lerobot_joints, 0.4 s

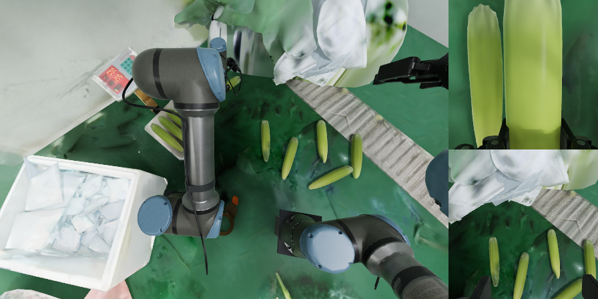R joints -72 -55 -110 -78 84 16, 377 -300 672, 48 2 -88, 1 -100 -2, 88. L joints -85 -143 -83 -45 92 50, 716 190 122, -1 0 -100, -70 -71 1, 47. Camera 77 4 1003, 28 12 -95, 16 -98 -8
{"right_j1.pos": -72.1, "right_j2.pos": -54.6, "right_j3.pos": -110.4, "right_j4.pos": -78.1, "right_j5.pos": 83.9, "right_j6.pos": 15.8, "right_grip.pos": 100, "left_j1.pos": -84.5, "left_j2.pos": -142.8, "left_j3.pos": -83.2, "left_j4.pos": -44.7, "left_j5.pos": 91.7, "left_j6.pos": 49.6, "left_grip.pos": 54}

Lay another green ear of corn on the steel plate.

{"right_j1.pos": -72.1, "right_j2.pos": -54.6, "right_j3.pos": -110.4, "right_j4.pos": -78.1, "right_j5.pos": 83.9, "right_j6.pos": 15.8, "right_grip.pos": 100, "left_j1.pos": -82.8, "left_j2.pos": -140.9, "left_j3.pos": -86.3, "left_j4.pos": -43.4, "left_j5.pos": 91.6, "left_j6.pos": 42.1, "left_grip.pos": 25}
